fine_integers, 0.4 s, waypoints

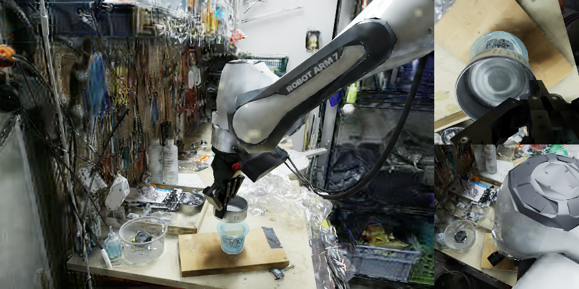R 565 44 137, 13 0 -99, -2 100 0, 4. Camera 209 528 506, 57 -75 -32, -79 -61 2
56461,4389,13732,-265,30092,10,413

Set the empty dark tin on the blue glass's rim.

55630,4327,11479,-292,30116,5,4
